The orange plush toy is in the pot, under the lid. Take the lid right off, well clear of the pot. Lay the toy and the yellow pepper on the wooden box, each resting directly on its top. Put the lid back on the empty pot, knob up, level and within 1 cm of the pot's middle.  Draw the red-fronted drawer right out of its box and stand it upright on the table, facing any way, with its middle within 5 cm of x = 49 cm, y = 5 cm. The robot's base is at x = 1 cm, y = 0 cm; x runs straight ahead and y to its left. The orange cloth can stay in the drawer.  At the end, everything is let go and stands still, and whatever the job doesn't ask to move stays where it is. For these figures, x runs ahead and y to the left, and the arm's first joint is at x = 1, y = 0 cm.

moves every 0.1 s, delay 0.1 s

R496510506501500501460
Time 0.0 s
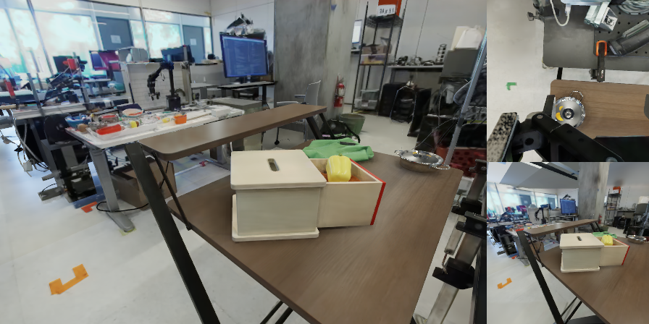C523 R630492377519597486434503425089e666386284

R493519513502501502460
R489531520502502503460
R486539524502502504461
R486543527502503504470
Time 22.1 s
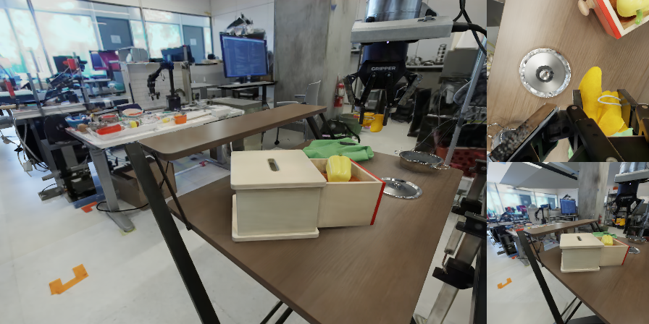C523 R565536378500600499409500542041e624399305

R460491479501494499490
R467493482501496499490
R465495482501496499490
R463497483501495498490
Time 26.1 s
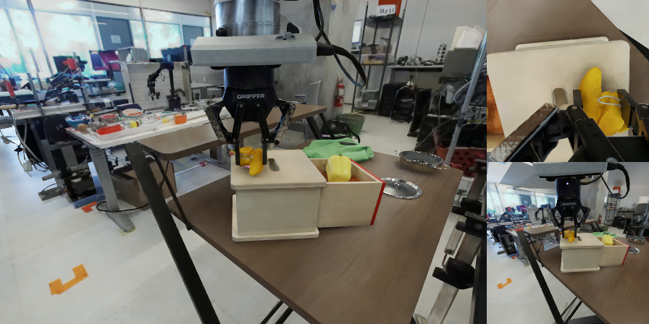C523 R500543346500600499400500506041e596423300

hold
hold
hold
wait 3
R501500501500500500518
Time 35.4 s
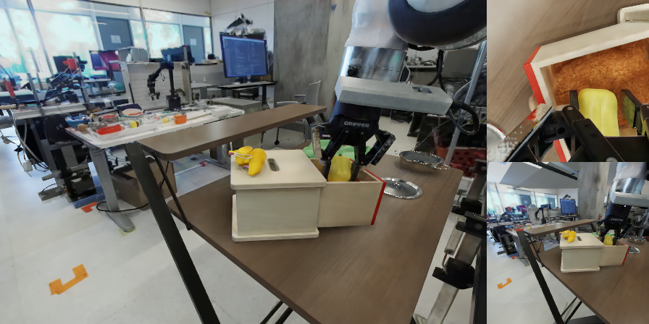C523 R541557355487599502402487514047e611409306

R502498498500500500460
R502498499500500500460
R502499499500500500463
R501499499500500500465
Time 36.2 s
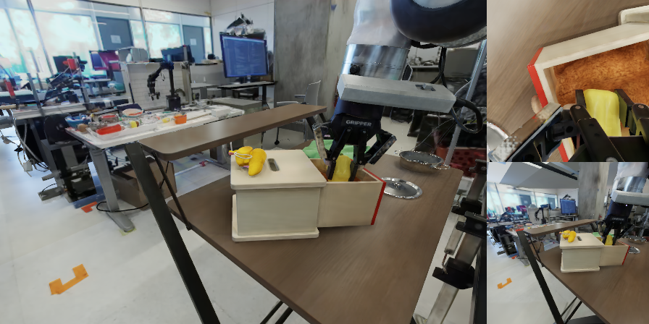C523 R542556354487599502402487514035e611408306

hold
hold
R503491498499500499490
R506482497499500497490
R504465498
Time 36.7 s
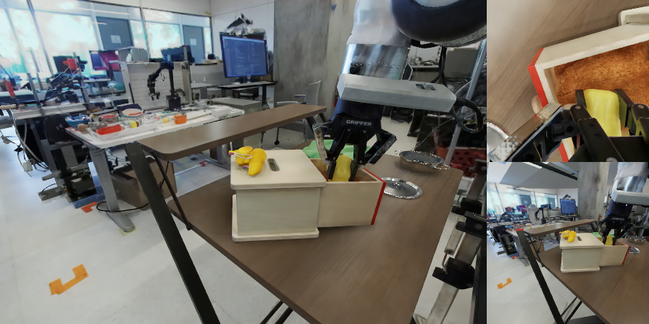C523 R542556354488599501402488514035e612407305

R503452500500501499490
R491446501501501499490
R481446501502502498490
R469462500502502495490
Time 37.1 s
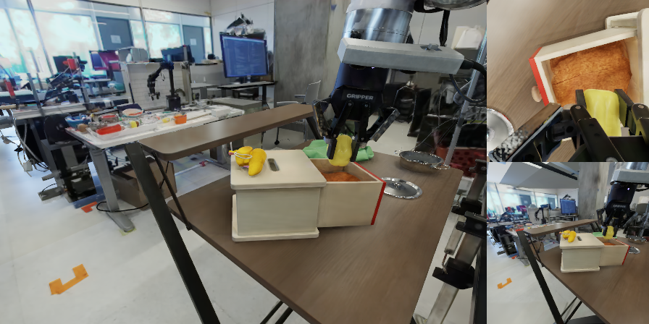C523 R540543353488599499402488513035e617402302

R459478501502502493490
R455492504502502492490
R456506508502502492490
R459516512503502492490
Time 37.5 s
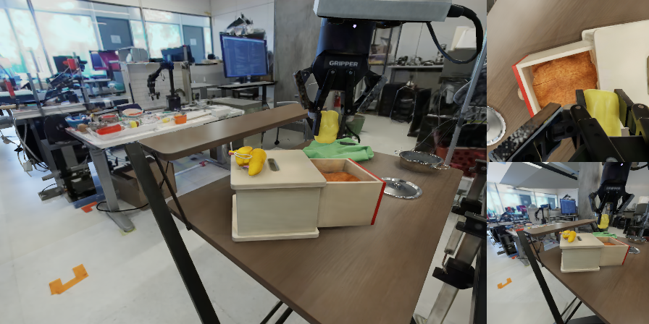C523 R531533350491600497401492512035e618401299

R464521514504502492490
R469521514504502493490
R473519513504502494490
R479514513504502495490
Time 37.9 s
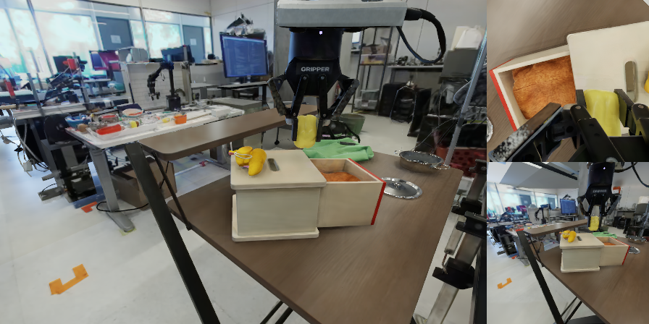C523 R522535350496600496401497512035e611406300

R485514512504502496490
R489515512504502496490
R491517511504502497490
R492518510504502497490
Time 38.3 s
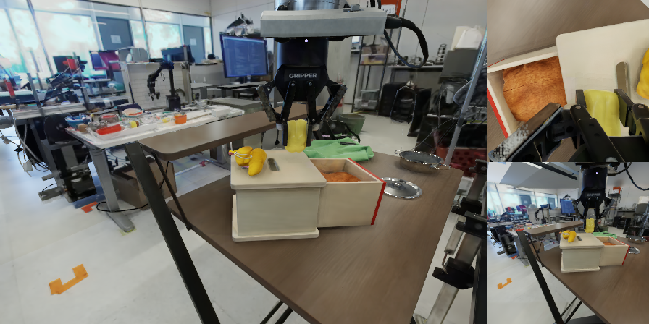C523 R519537350498600496401498512035e608409300

R492518510504502497490
R491517510504502498490
R491514509504502498490
R492512509504502499490
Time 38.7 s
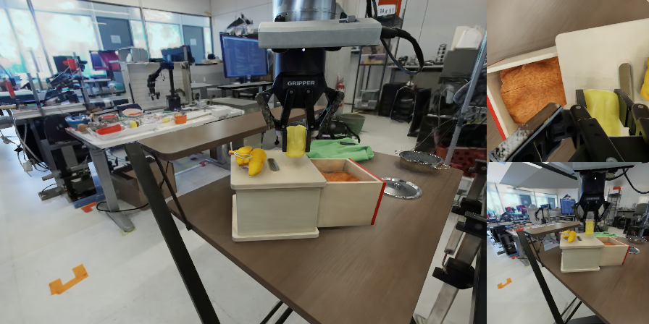C523 R519540350499600497401500512035e606411301

R492510509504503499490
R492509509504503499490
R492509509504502499490
R492509509504502499490
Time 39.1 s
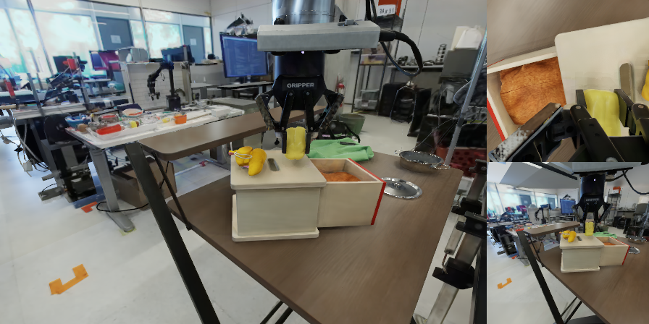C523 R519540351499600497401500513035e606411301

R493508508504502499490
R494507507503501499490
R496504505
R498501503
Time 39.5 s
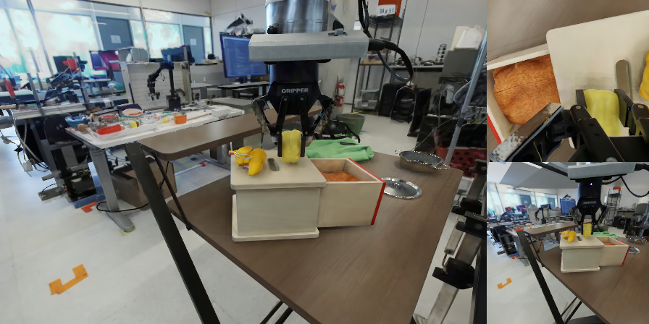C523 R517542352500600499401501514035e604413301

hold
R502500500
R502500500
R502500500
R502500499
R502500499
R502500499
R502500499
R502500499
R502500499
R502500499500500500522
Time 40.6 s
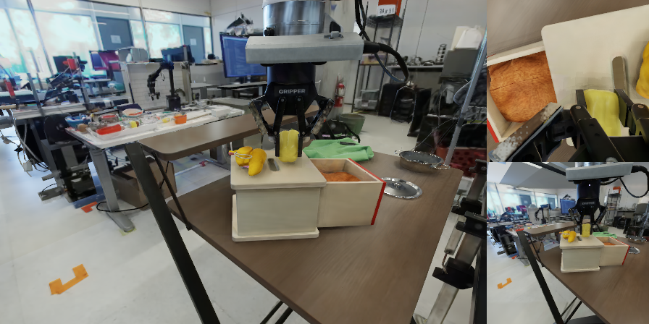C523 R517542353501600500401500514035e603414301

R502500499500500500522
R502500499500500500522
R501499499500500500515
R500498500500500501506
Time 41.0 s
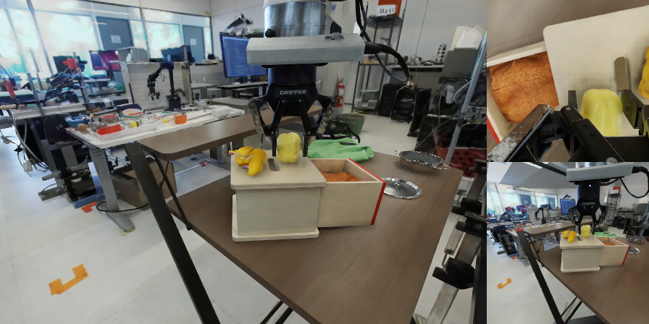C523 R517543353501600500401501514053e603414301

R500498500
R500498500
R500498499
R500498499
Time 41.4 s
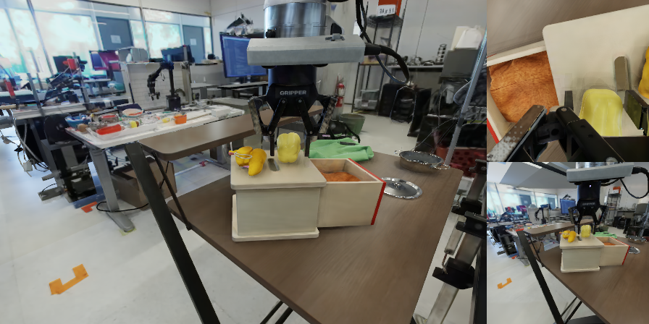C523 R517543353500600500401500514056e603414301

R500498499
R501498499
R501498499
R503486498499500499500
R504475497
R513462500499497498481
R522453503499494498481
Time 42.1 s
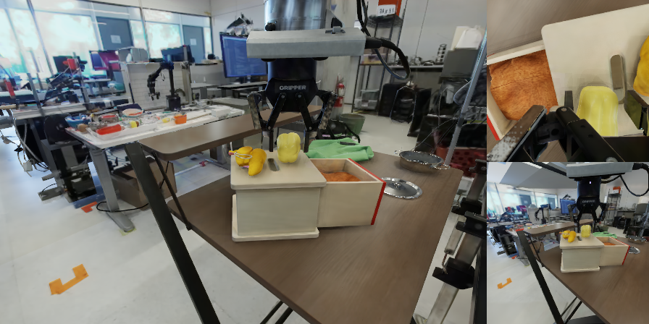C523 R517540353500600500401499514055e605412301

R534468507499489498484
R544485510499485499493
R548501511499483499500
R549512513499482499500
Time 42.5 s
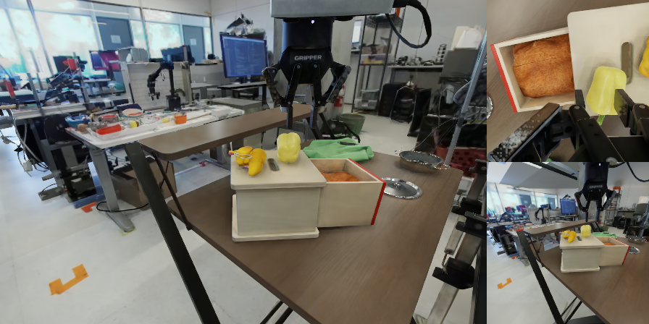C523 R524531356500600500400500505037e612406300

R548515513500482500500
R546515512500481500500
R532509507500486500500
R531507507500486501500
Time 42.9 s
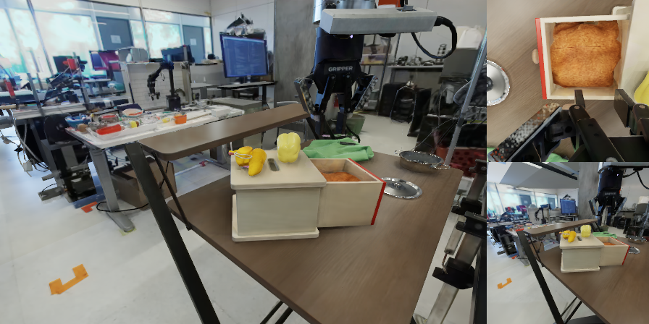C523 R539536360501600500401501489037e617403302

R532507508500485501500
R538509511500483501500
R529506509500487501500
R531507510500486501500
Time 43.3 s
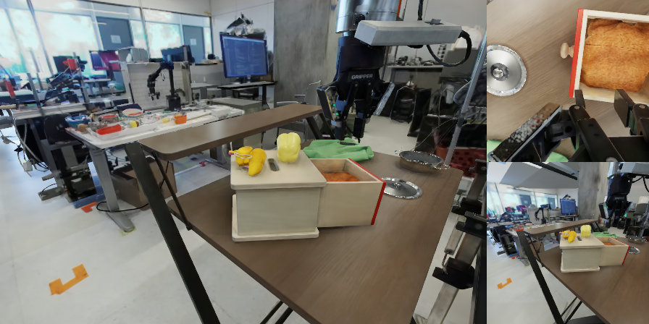C523 R549539363501600500403501476037e620401304

R532507510500485501500
R536510512500483501500
R541512514500481501500
R542513515500480501500
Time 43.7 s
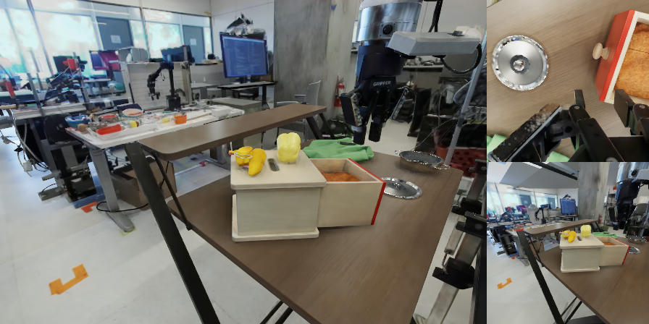C523 R560543366501600500407501462037e623400306

R536511513500481501500
R534512512500480501500
R534513512500477501500
R524510510500482501500
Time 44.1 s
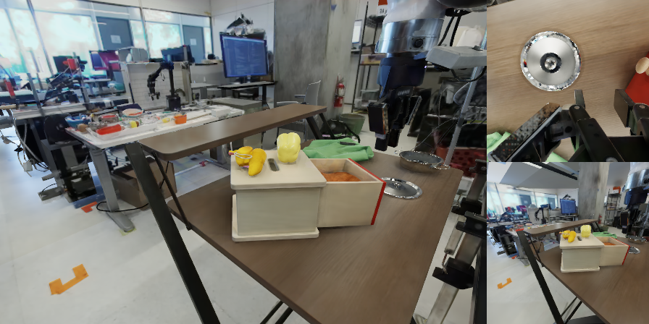C523 R572548370501600500416501445037e627399309

R524514511500487501500
R524519512500491501500
R523523513500493501500
R516532511500495501500
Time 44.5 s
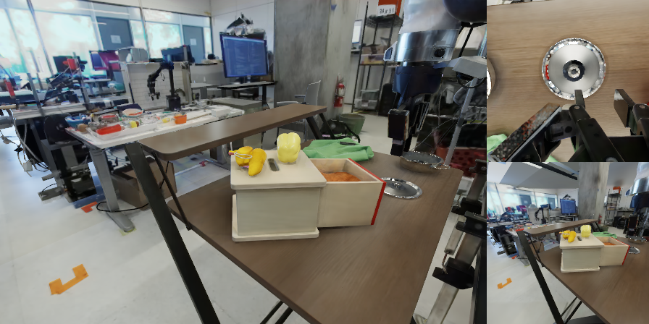C523 R582551372501600500424501435037e628400312

R507537509500497501500
R499539507
R495537506
R494532508
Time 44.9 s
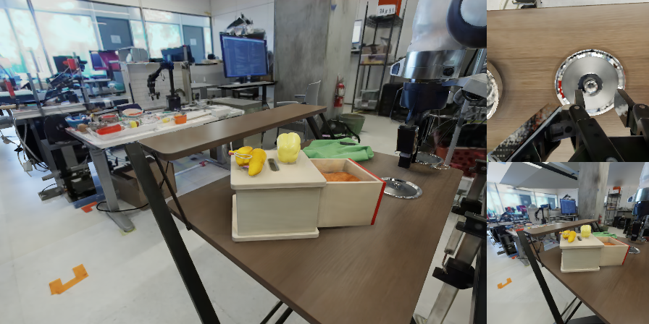C523 R587560373501600501426501433037e627403317

R493527510
R492522511
R491519511
R491518510
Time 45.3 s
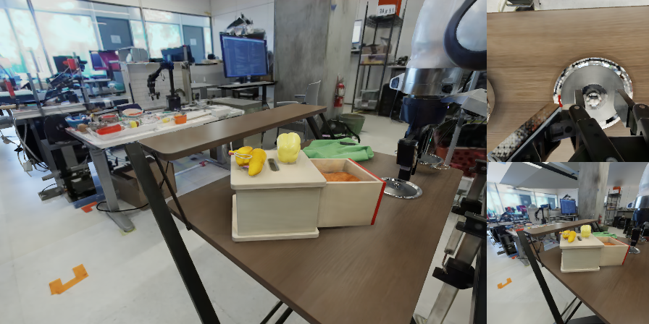C523 R587566372501600501426501433037e624406320

R491517510
R491518510
R491517510
R492514510
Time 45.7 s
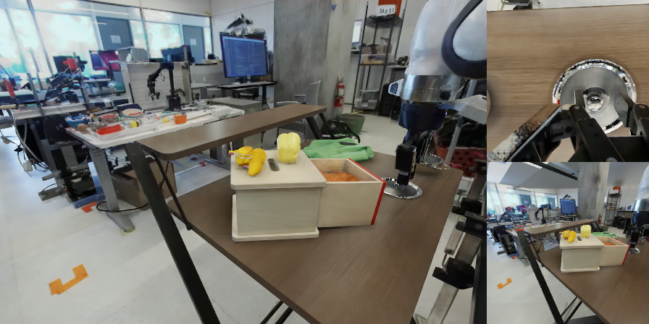C523 R587569372501600501426501433037e622408322

R492511510
R492509510
R491508509
R491507509
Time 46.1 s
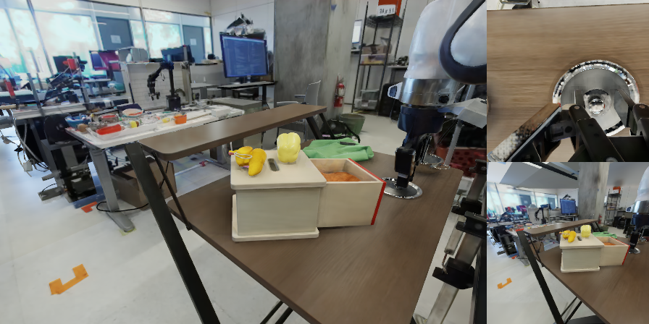C523 R587570372501600501426501433037e622410323

R493507508
R496506506
R498504503
hold
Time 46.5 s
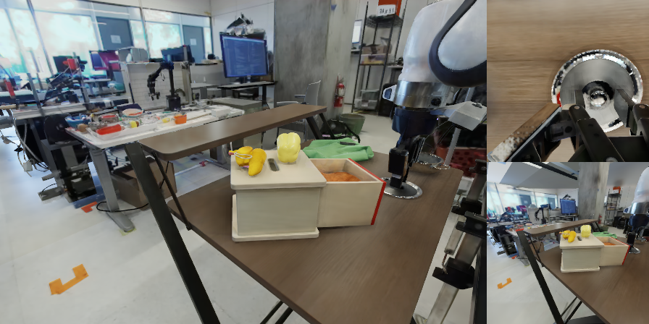C523 R585572375500600501426500433037e621411325

hold
R500498498
R501498498
R501498498
R501498498
R501498498
R501498498
R501498498
R501498498
R501498498499500499463
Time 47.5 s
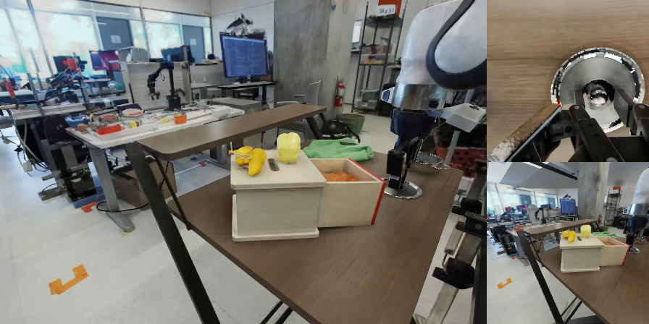C523 R585572375500600500426500432037e621412325

R501498498499500499463
R501498498499500499466
R501497499500500500475
R500497499500500500483
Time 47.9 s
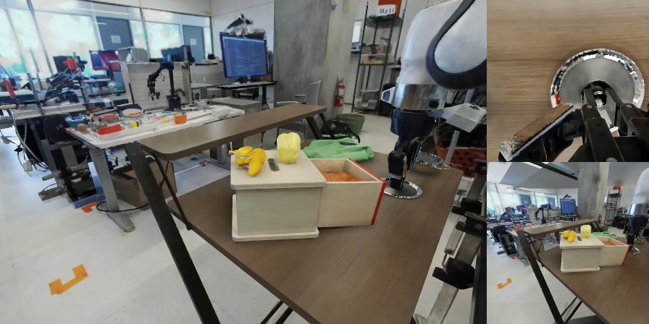C523 R585572375500600500426500432018e621412325

R501498500500500500483
R501498499500500500483
hold
hold
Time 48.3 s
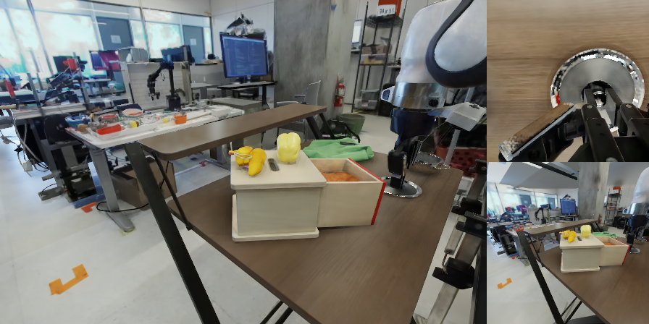C523 R585572375500600500426500432018e621412325

hold
hold
R501488501
R501475502
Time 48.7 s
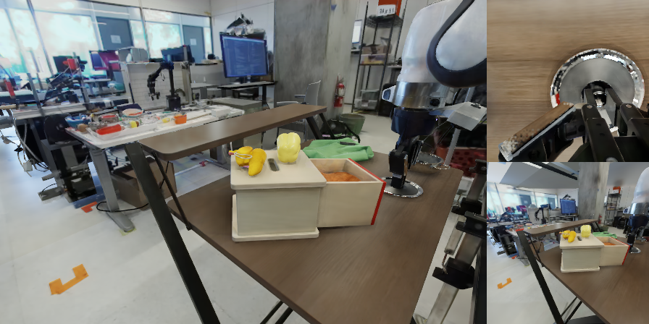C523 R585572374500600500426500432018e622411324

R512462511
R523453521
R534462528
R540474532
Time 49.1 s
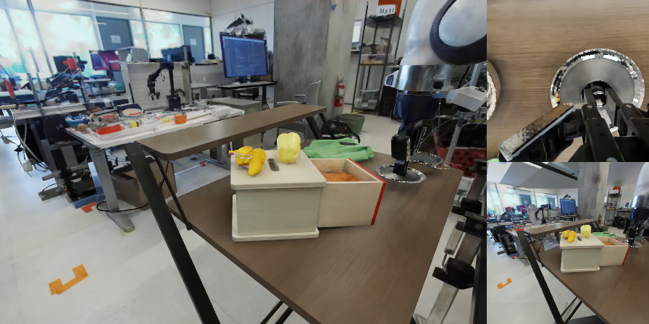C523 R587562378500600500426500433018e626406322

R543487534
R532497525
R530501526
R529501528
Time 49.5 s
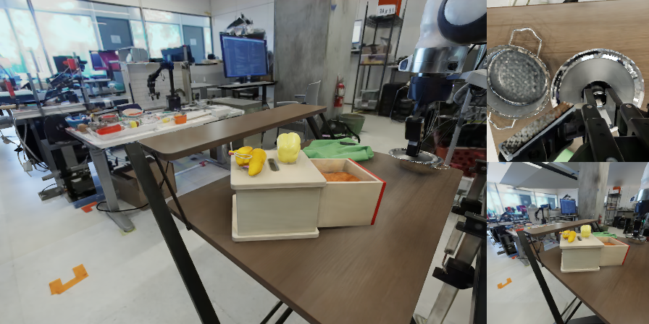C523 R599557386499600500425499434018e633403322

R532501534
R525501530
R525504531
R522508530
